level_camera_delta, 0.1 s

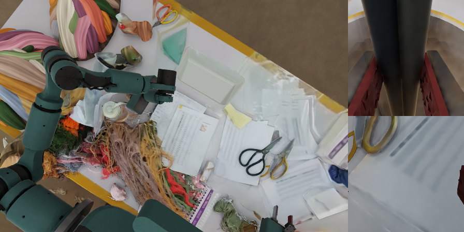R 432 843 -300, 44 64 63, 83 -2 -56, 57. L -176 863 197, -53 81 26, 51 6 86, 18. Camera 972, 0 99 11, 100 0 0

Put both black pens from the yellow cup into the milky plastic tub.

R500500500500500500499 L499490501500500499495
